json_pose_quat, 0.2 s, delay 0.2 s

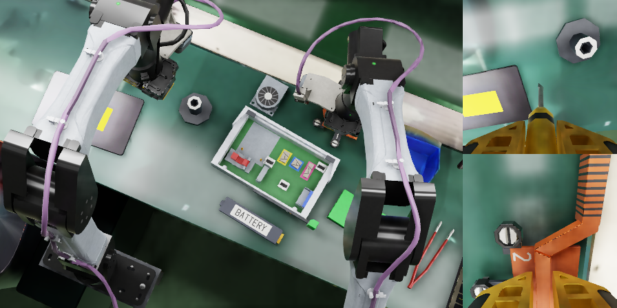R 434 -69 27, 1 8 -100, 100 -1 1, 10. L 322 256 145, 0 -1 -100, -14 -99 1, 19. Camera 57 -7 1064, 22 9 -97, 39 -92 0
{"right": {"position": [0.434, -0.069, 0.027], "rotation": [0.025, -0.710, -0.703, -0.032], "gripper": 0.010}, "left": {"position": [0.322, 0.256, 0.145], "rotation": [0.003, 0.997, -0.071, 0.001], "gripper": 0.019}}

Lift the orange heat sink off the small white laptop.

{"right": {"position": [0.430, -0.069, 0.023], "rotation": [0.032, -0.705, -0.707, -0.029], "gripper": 0.000}, "left": {"gripper": 0.005}}
